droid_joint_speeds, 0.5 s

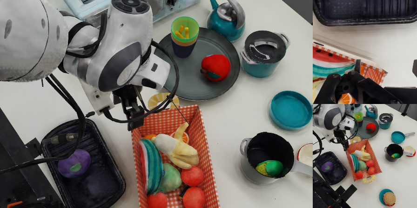R joints 4 19 9 -130 -8 138 31, 471 106 106, -19 -7 -98, 20 97 -11, 82. Camera 280 -258 960, 28 35 -89, 78 -63 0

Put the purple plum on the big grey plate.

[0.04, -0.28, 0.10, -0.57, 0.11, 0.24, -0.07, 0.07]
